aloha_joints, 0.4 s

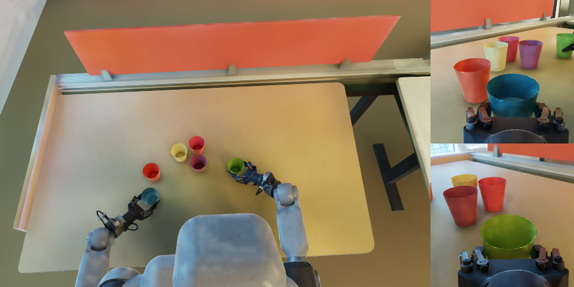R joints 115 -73 -148 86 -4 -11 -50, 519 -124 37, 60 65 -47, 74 -67 0, 68. L joints 86 -56 -35 -89 -18 -8 40, 392 251 43, 70 -62 -36, -66 -75 0, 68. Camera 14 -24 1375, 43 -1 -90, -5 -100 -1
[1.499, -0.972, -0.609, -1.559, -0.309, -0.148, 0.705, 0.76, 2.001, -1.277, -2.579, 1.495, -0.074, -0.187, -0.874, 0.76]

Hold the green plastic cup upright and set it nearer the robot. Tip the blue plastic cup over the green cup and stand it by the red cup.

[1.491, -0.975, -0.602, -1.538, -0.306, -0.164, 0.710, 0.29, 2.001, -1.277, -2.579, 1.494, -0.074, -0.187, -0.874, 0.30]
